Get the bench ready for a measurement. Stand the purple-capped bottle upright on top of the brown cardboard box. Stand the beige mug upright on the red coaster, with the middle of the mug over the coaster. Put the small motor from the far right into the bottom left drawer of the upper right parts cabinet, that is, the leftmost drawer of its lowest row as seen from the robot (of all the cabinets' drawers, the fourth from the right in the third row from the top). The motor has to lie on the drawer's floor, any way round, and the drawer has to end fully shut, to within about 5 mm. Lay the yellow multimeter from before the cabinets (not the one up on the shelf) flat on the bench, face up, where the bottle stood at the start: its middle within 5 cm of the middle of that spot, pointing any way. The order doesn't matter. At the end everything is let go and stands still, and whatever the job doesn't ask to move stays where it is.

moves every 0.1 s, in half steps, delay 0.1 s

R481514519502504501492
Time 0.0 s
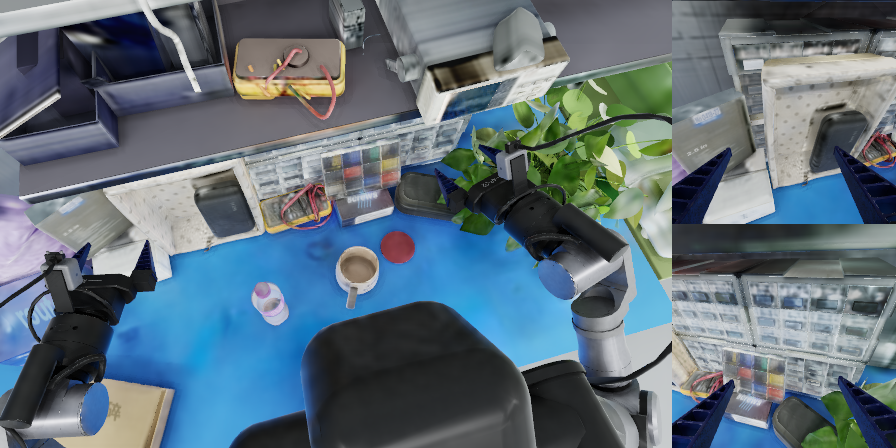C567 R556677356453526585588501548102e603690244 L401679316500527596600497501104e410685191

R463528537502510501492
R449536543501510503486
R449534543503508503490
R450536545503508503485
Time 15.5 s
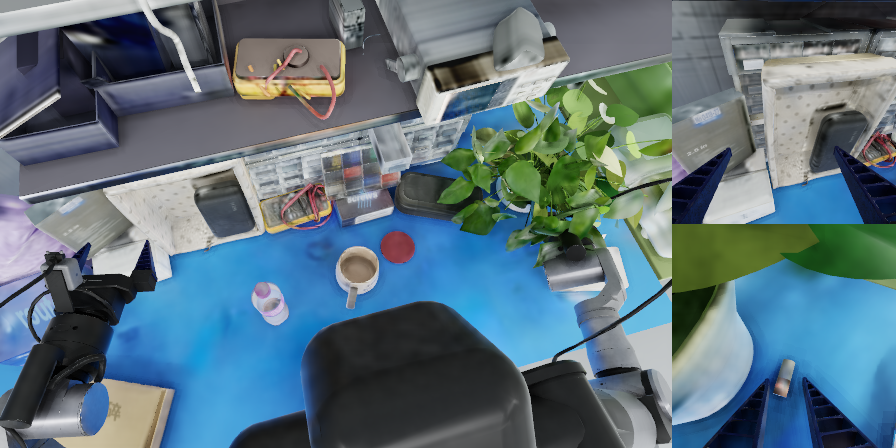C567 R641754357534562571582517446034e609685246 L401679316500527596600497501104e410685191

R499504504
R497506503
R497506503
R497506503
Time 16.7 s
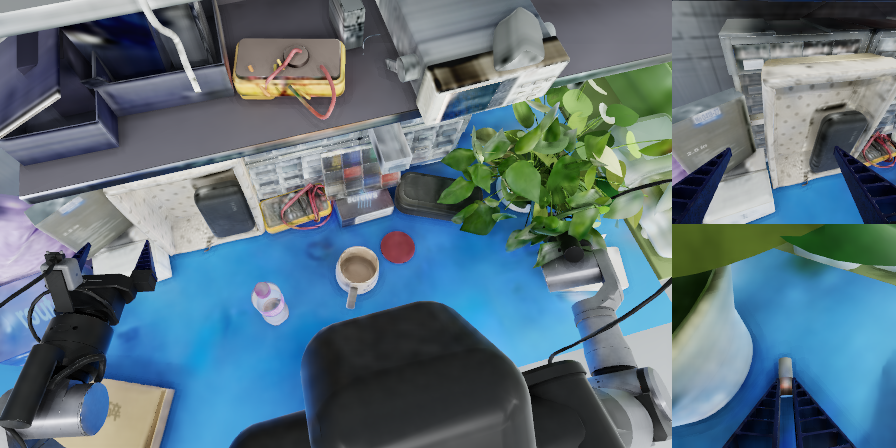C567 R641755357533561572583518447013e609685246 L401679316500527596600497501104e410685191

R501488496500500500488
R502474492500500500488
R500440481
R494416473
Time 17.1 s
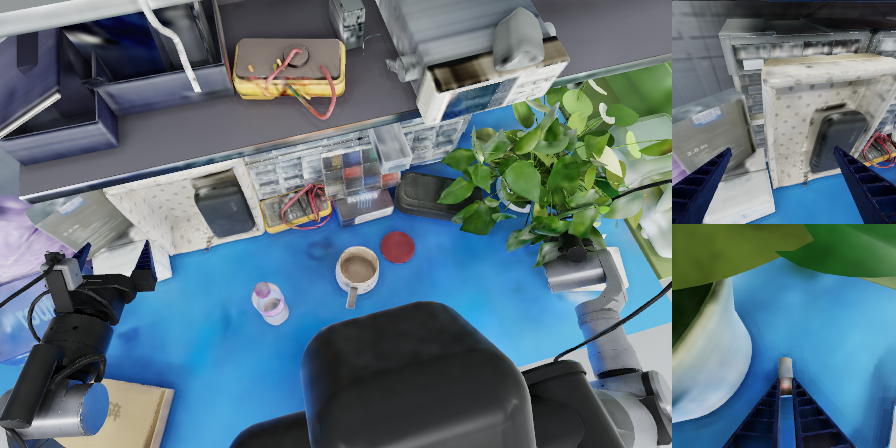C567 R641748354534562571582517446013e611683243 L401679316500527596600497501104e410685191

R495442484
R496478499
hold
R499496502
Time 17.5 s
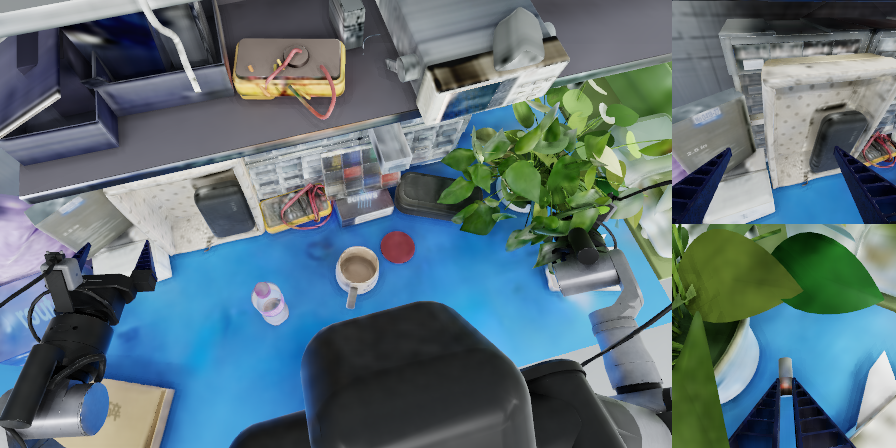C567 R641744352533561572583518447013e614681239 L401679316500527596600497501104e410685191

R499496502
R499496502
R499496502
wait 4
R485470489493514508490
R472442475489526515490
R455418484494526519490
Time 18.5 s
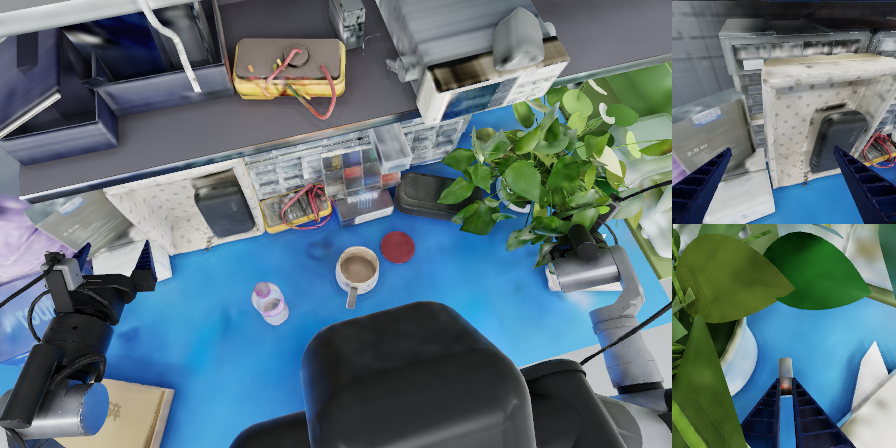C567 R639738349537567565576519437013e614680240 L401679316500527596600497501104e410685191

R447418488493526521490
R434418504499522525490
R423420520504518526490
R429440526507510523490
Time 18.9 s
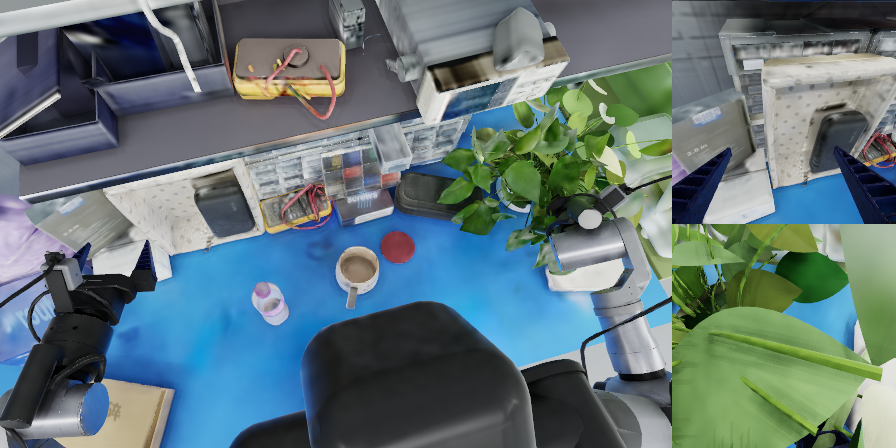C567 R626723348535575556559530425013e614679246 L401679316500527596600497501104e410685191

R436454530509504519490
R441466528509502518490
R440468531511500518490
R440470530509500518490
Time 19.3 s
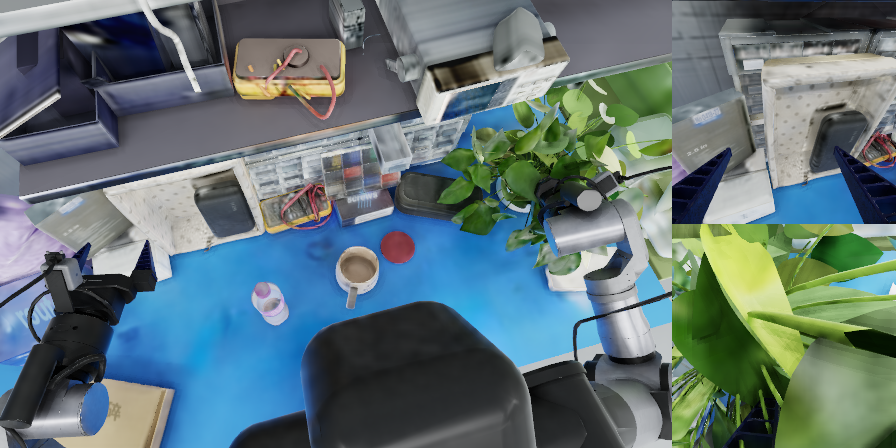C567 R614715353526575561552542426013e612681252 L401679316500527596600497501104e410685191

R442468530509502518490
R440468531510502516490e473518531
R438470531509500518490e471518531
R440468531511500518490
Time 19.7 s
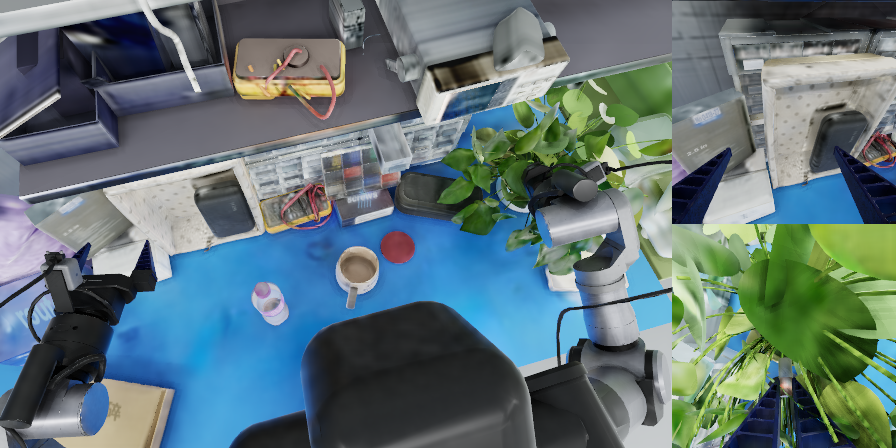C567 R601708360517573566545554429013e607683259 L401679316500527596600497501104e410685191

R442468530511502518490
R440468530509502518490
R439468529510500516490
R440468530510500516490
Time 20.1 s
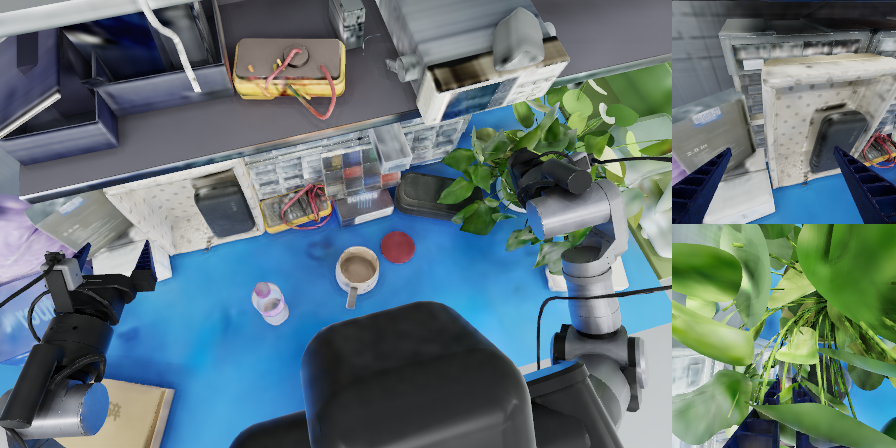C567 R591703365510571570537563432013e603685264 L401679316500527596600497501104e410685191

R440470530509502518490
R440470530509502518490
R440470530509502518490
R440470530510502516490
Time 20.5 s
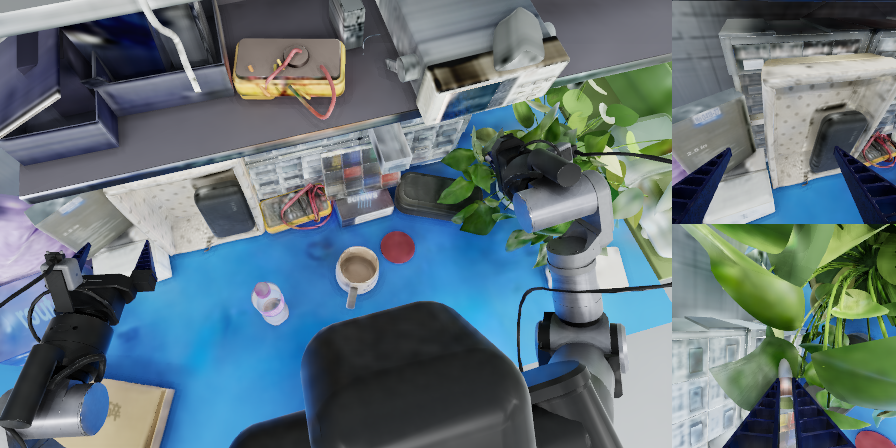C567 R579697371502566575528571436013e598686269 L401679316500527596600497501104e410685191

R440470530510500516490
R439472527509500518490
R440474525507502517490
R435476521505500518490
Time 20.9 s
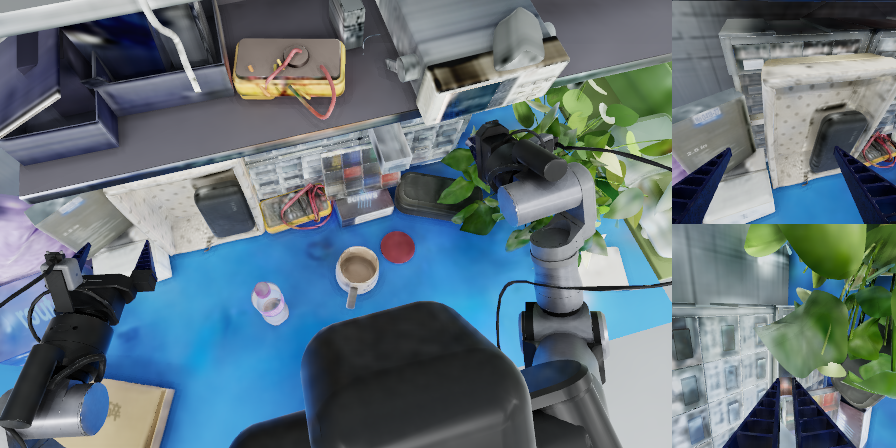C567 R565690376494561579517579440013e591688275 L401679316500527596600497501104e410685191

R433478519505500518490
R432480516505500518490
R429484513505500516490
R430486509503500516490
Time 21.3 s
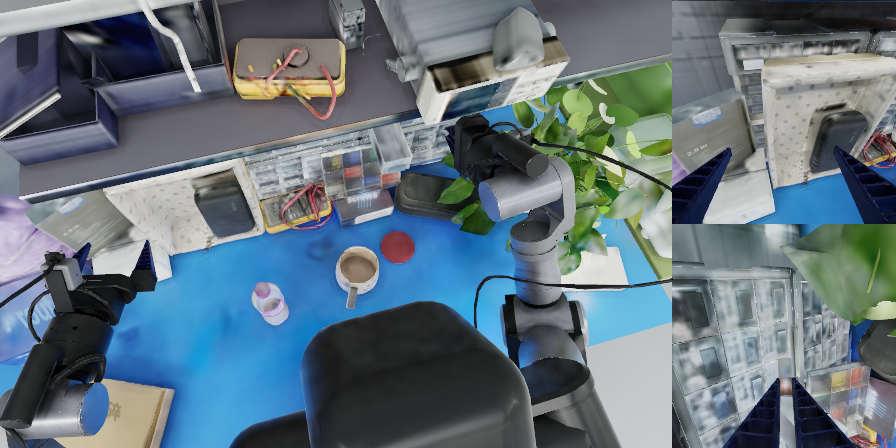C567 R554687379488558581507582443013e584689278 L401679316500527596600497501104e410685191

R427488504501498517490
R428488503501498517490
R429492501499500516490
R427492500499500516490
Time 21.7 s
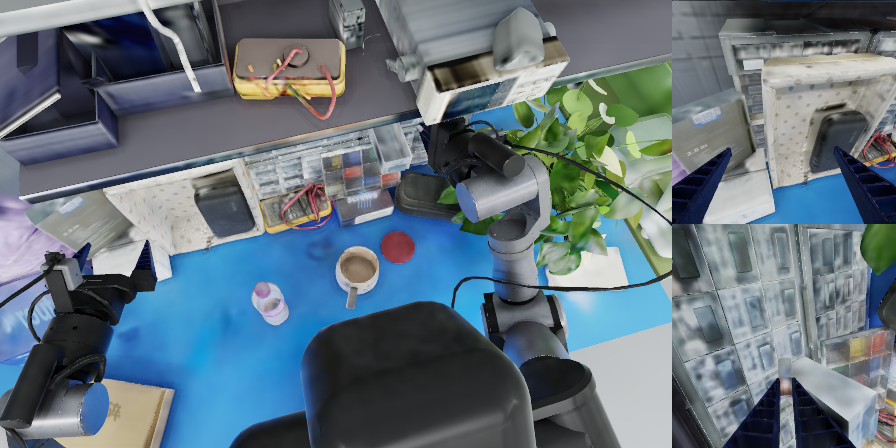C567 R538684379480555581496582443013e576690280 L401679316500527596600497501104e410685191

R432494502500498515490
R456496501501498509490
R473512506492500504490
R478524510487498500490
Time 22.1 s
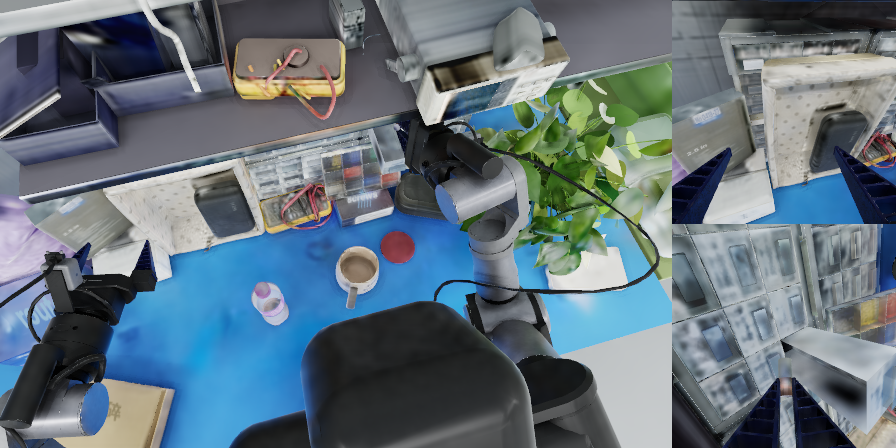C567 R530685380477555580492581442013e571690281 L401679316500527596600497501104e410685191

R478526510486498498490e499482523
R484522505490498499490e505486516
R492516506492498498490
R496516505492500498490
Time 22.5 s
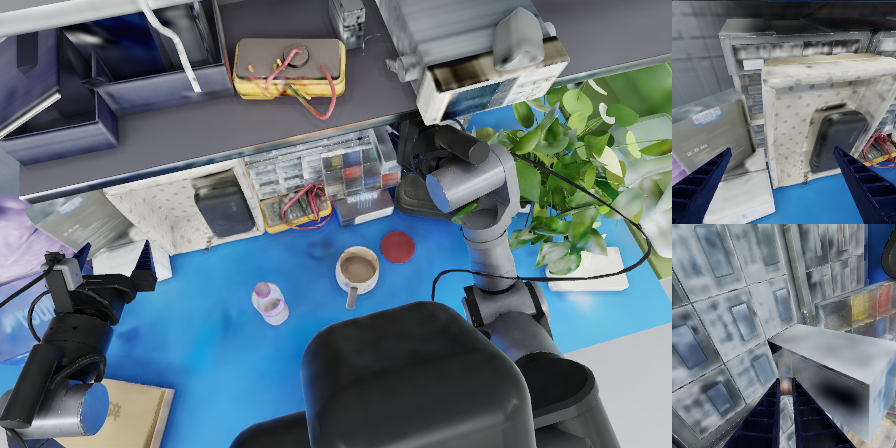C567 R527690381476562575493576435013e570688285 L401679316500527596600497501104e410685191

R496514505492500498490
R496514505492498498490
R496516505492498498490
R499518504492500498490
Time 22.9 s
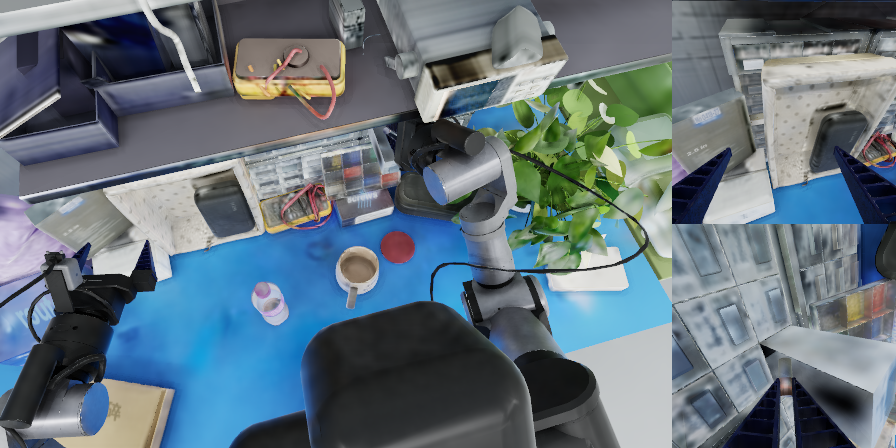C567 R527691382476565572494573432013e570686286 L401679316500527596600497501104e410685191

R499516502492500498490
R499510502
R499506502
R502504501
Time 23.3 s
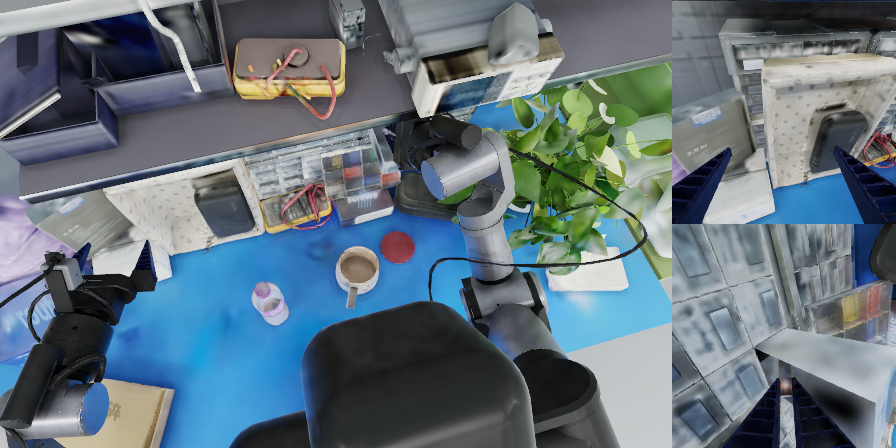C567 R526693383477567571495572430013e569686287 L401679316500527596600497501104e410685191

R502504501
R502504501
R500504500
hold
R500502500501500498514
R500502500501500498511
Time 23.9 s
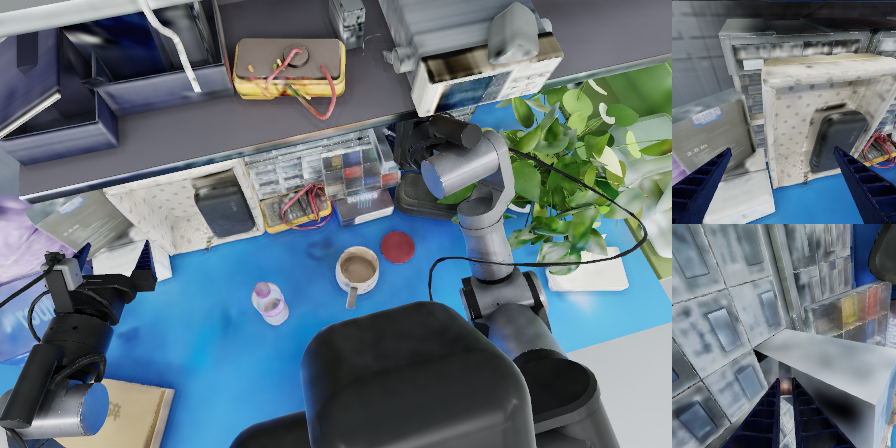C567 R527693383477567570495571430014e569685288 L401679316500527596600497501104e410685191

R500502500500500500509
hold
hold
hold
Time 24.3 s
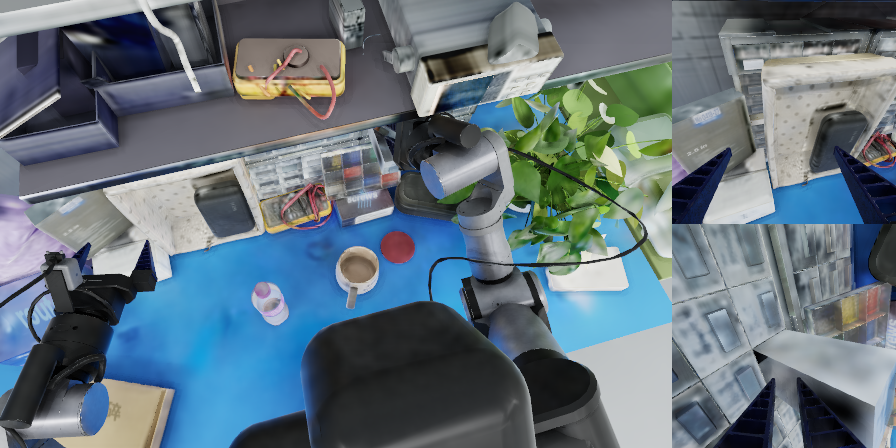C567 R527693383477567570495571430023e569686287 L401679316500527596600497501104e410685191

R504484489505506512500
R507468477507510525500
R507454471509512530500
R509452471510512528500
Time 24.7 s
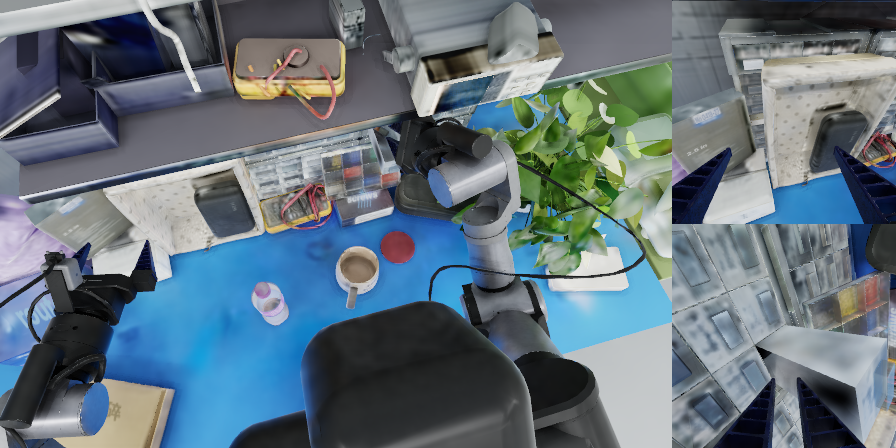C567 R528689379473562574481572433023e570689284 L401679316500527596600497501104e410685191

R503470482505506516500e512512483
R500488494e514502496
R498496499
R498496499
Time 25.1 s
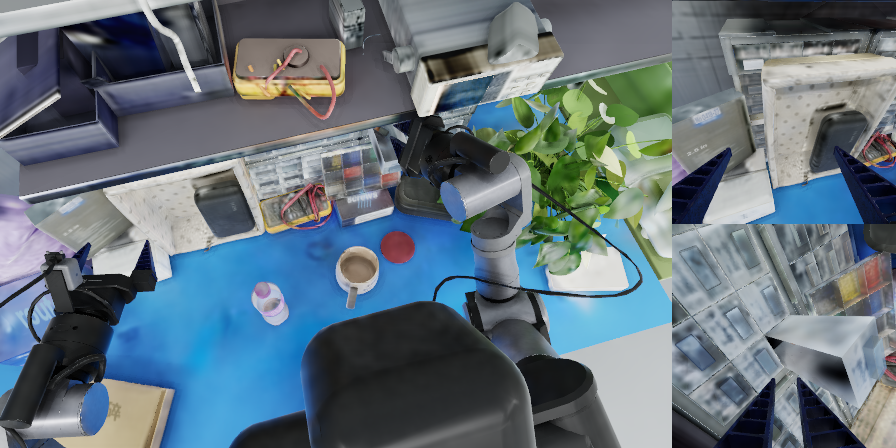C567 R529686377471558576474572435023e571691281 L401679316500527596600497501104e410685191

R498496499
R499496497
R499496497
hold
hold
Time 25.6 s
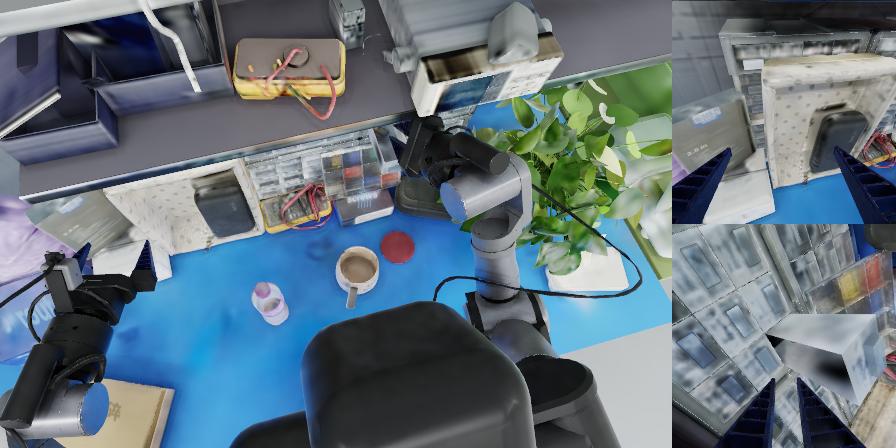C567 R528685377470558576474572435023e571692279 L401679316500527596600497501104e410685191

hold
R506500475498506514500
R511500451494512527500
R517502440492514533500
R516500442492514533500e522526444
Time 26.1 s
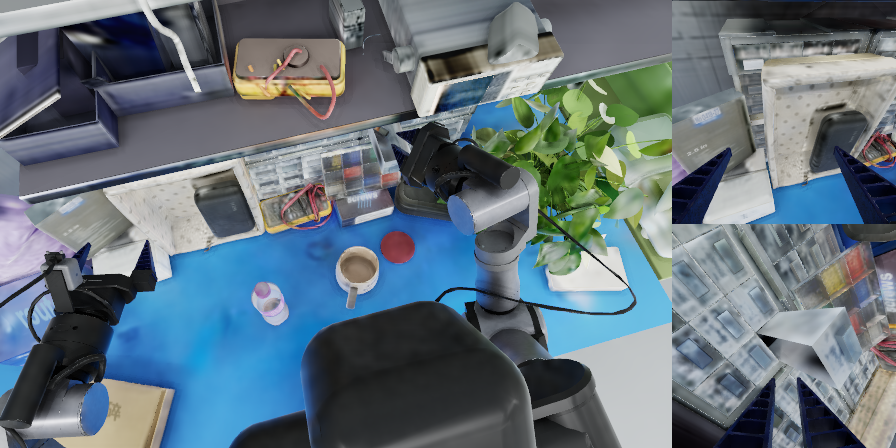C567 R530685367466555576456562435023e572696272 L401679316500527596600497501104e410685191

R514508448492516533500e529524442
R514514454492516531500
R508532469490518532500
R505544483489520530500e501520437
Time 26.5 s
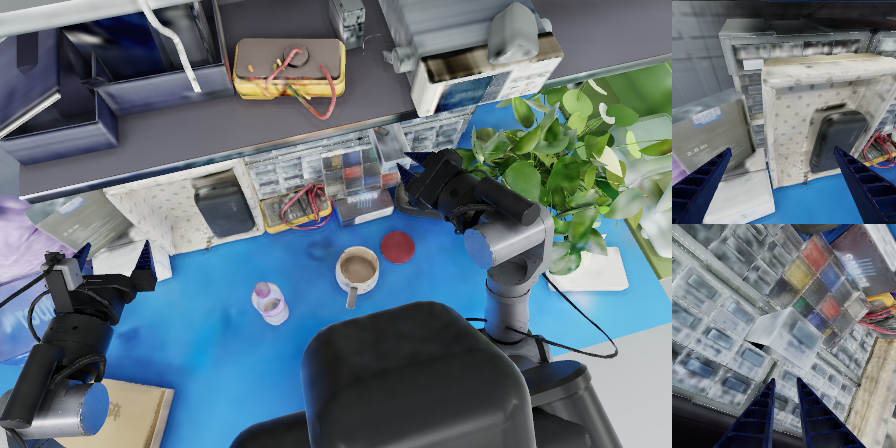C567 R532688360462552577438547437023e573700262 L401679316500527596600497501104e410685191

R500542508487518527500e509508465
R493536529488516524500
R488522551492514520500
R481506561493510515500e503486545
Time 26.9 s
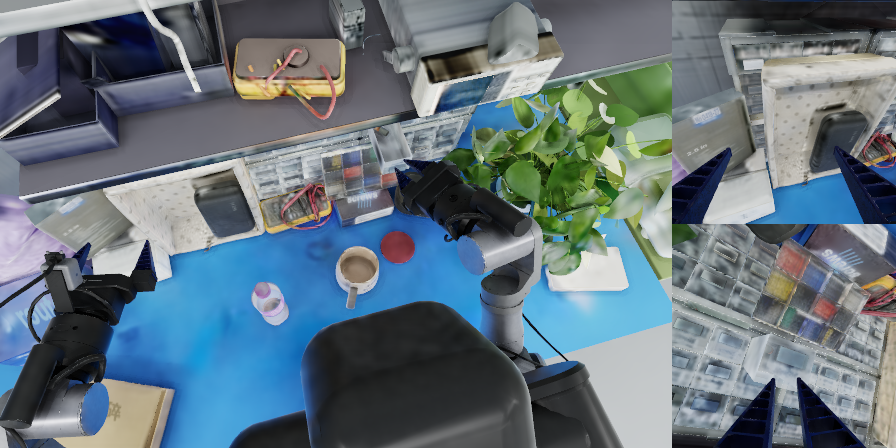C567 R531695364462552577424530443023e571701259 L401679316500527596600497501104e410685191

R483498568494510513500e514480555
R484500564495508511500
R489502541496504507500
R493500536498504508500e512486529
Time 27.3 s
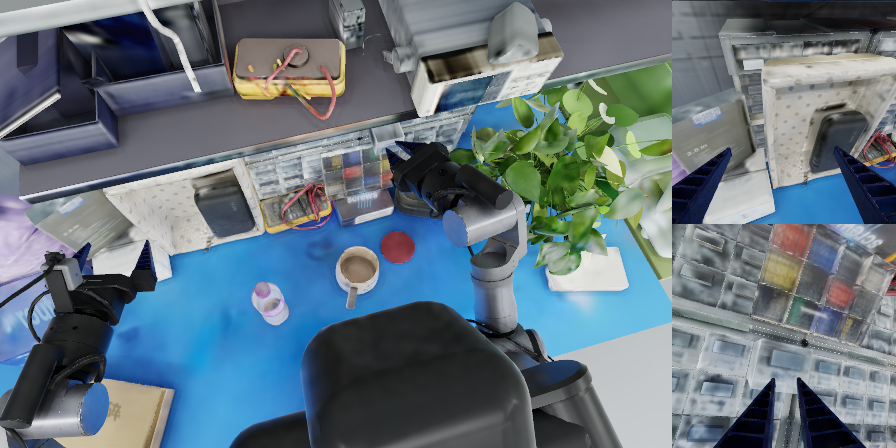C567 R528695376462551577418520446023e571698268 L401679316500527596600497501104e410685191

R492498539498506508500e518484531
R491500537496504505500
R492500527499502504500
R495500523499504504500
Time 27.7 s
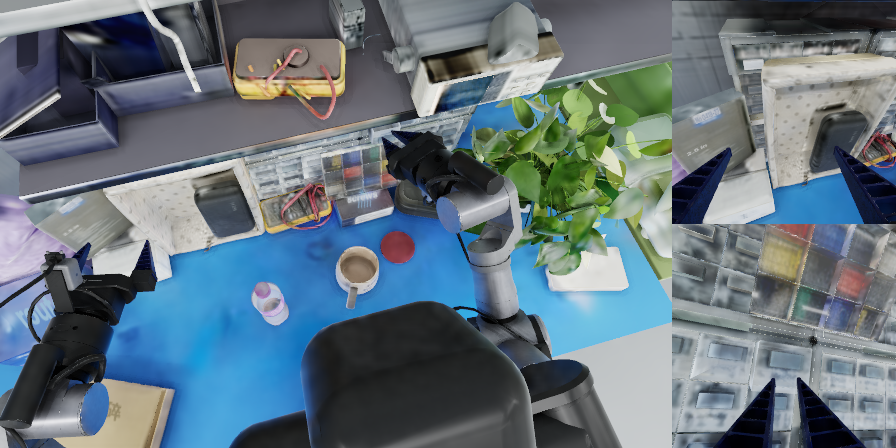C567 R526696383462551577416516448023e573696272 L401679316500527596600497501104e410685191

R496498520499504504500e509488518
R495498517499502504500e515488517
R495500515499500502500
R495500515499502504500
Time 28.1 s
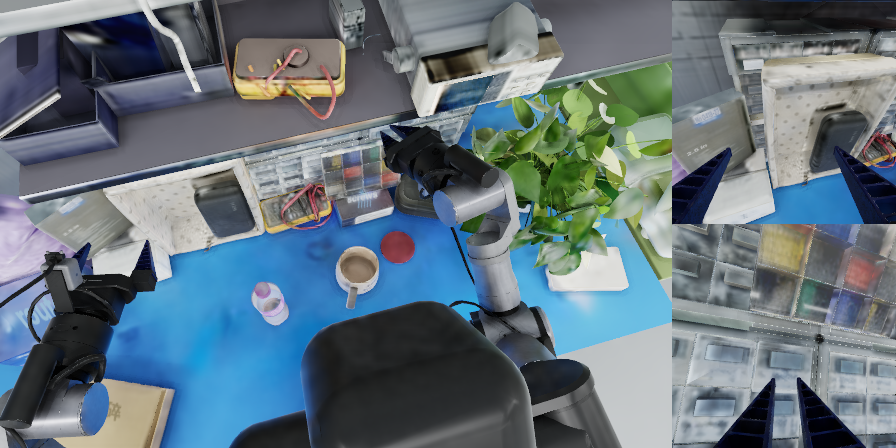C567 R526696386462551577415513449023e573694275 L401679316500527596600497501104e410685191

R497498516
R498498514499502502500
R497498510e508492509
R498498506e509494505
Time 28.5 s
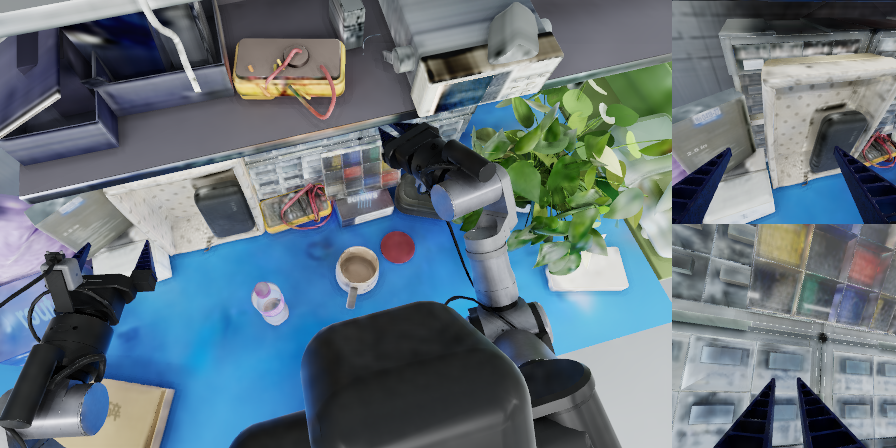C567 R525696388462551577414512450023e573694276 L401679316500527596600497501104e410685191

hold
hold
hold
R499498504
R498498506
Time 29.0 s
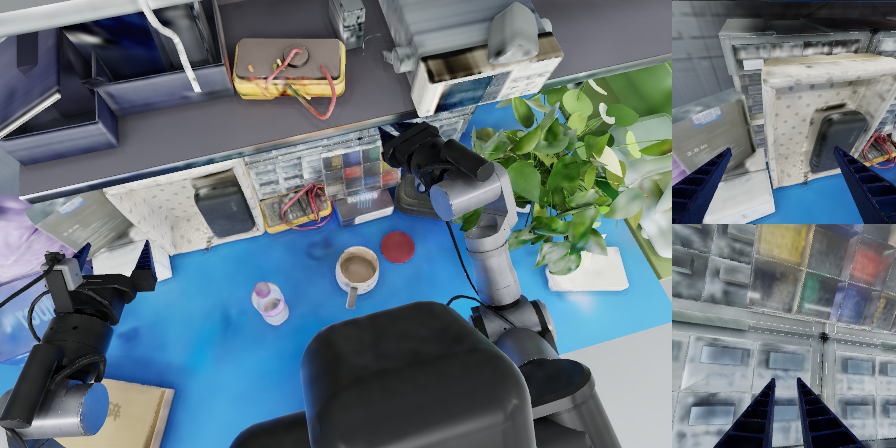C567 R525695388462551577414512450023e574693277 L401679316500527596600497501104e410685191

R498498506
R498500506
R498500506
R501500504e510494507
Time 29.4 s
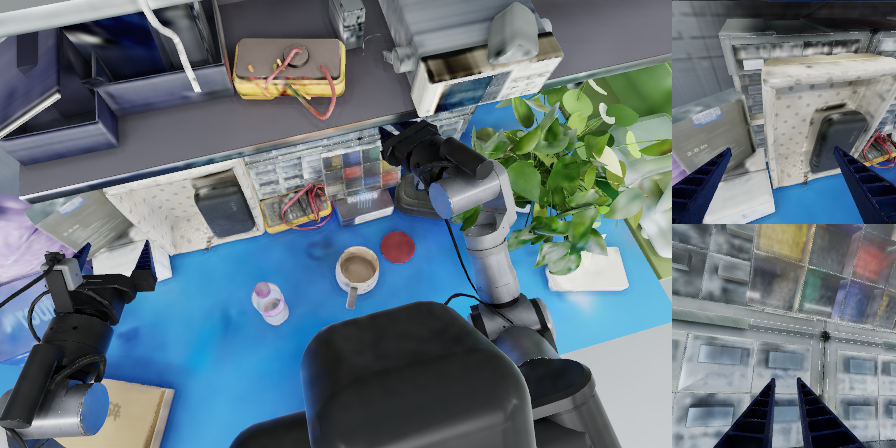C567 R525695389462551577414512450023e574692278 L401679316500527596600497501104e410685191

R501498504e513492506
R500500506
R500500500
hold
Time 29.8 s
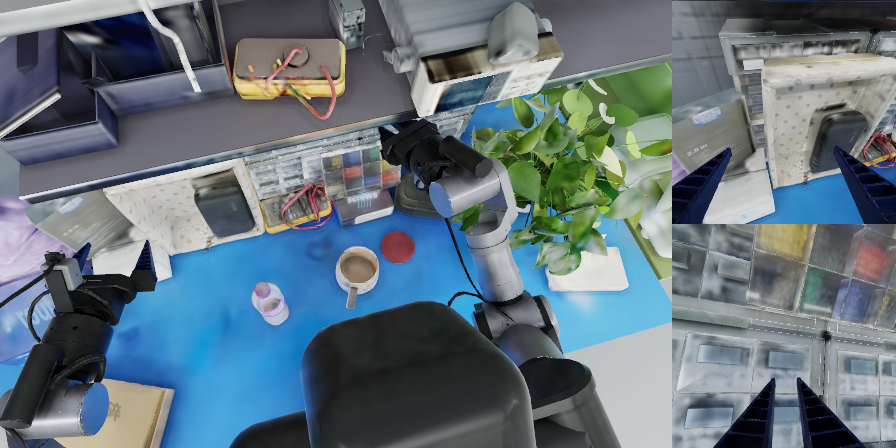C567 R525695389462551577414512450023e575692278 L401679316500527596600497501104e410685191

R501500498
R501498496
hold
hold
R509508471496498501506
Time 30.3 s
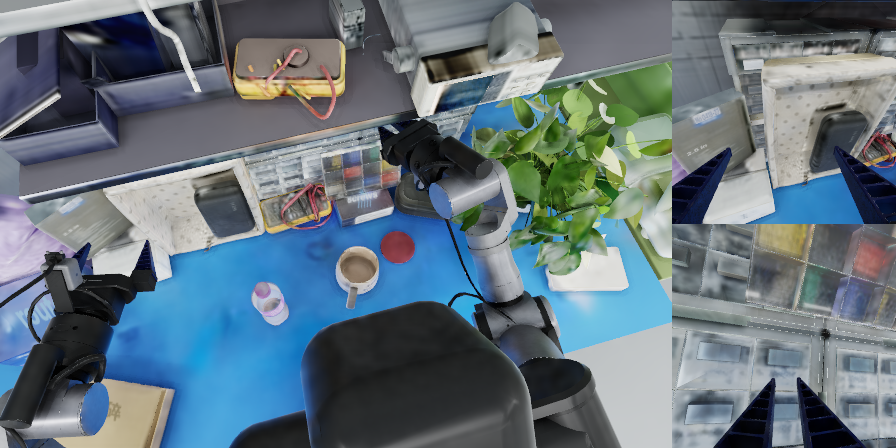C567 R525695388462551577414512450024e576693276 L401679316500527596600497501104e410685191

R515512444493498502506
R519514433493498502509
R515514431493496502506
R513520433492494500507
